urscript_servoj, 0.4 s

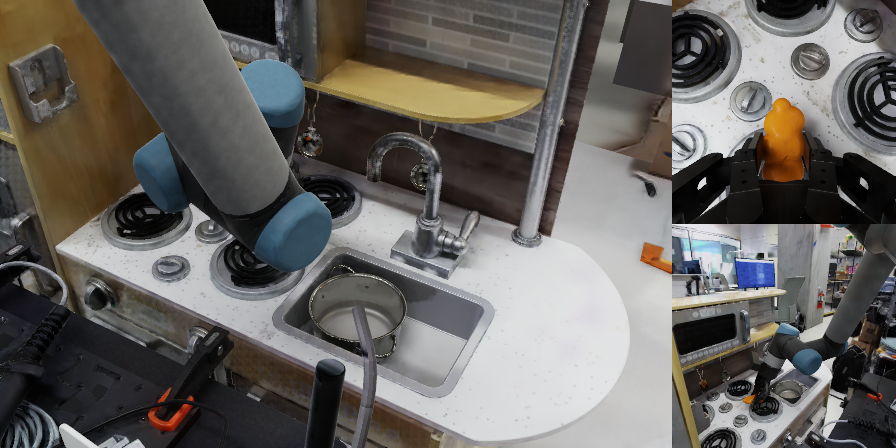R joints -196 -41 109 -166 -66 -70, 640 62 62, 24 36 -90, 83 -56 -1, 35. Camera 21 -460 701, 66 40 -63, 52 -85 0
servoj([-3.4209, -0.7170, 1.9026, -2.9029, -1.1455, -1.2169])
rq_move(150)

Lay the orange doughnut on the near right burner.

servoj([-3.4708, -0.7394, 1.8552, -2.6638, -1.1180, -1.6118])
rq_move(254)
